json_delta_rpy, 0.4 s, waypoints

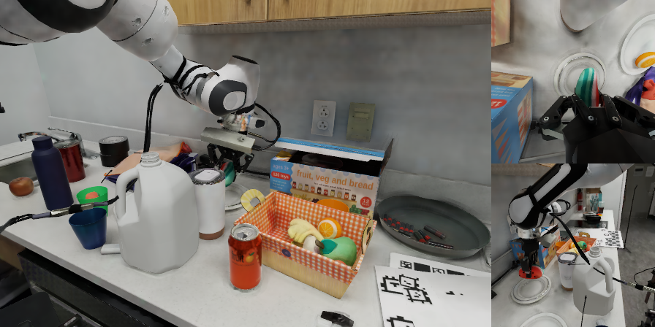R 689 263 86, -2 24 -97, -51 83 21, 44. Camera 178 -348 448, 64 67 -38, 72 -70 -1

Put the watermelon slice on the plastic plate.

{"arm": {"position": {"x": 9.1, "y": 8.8, "z": -30.9}, "rotation": {"roll": 1.2, "pitch": 7.8, "yaw": 0.7}, "grip": 0.05}}
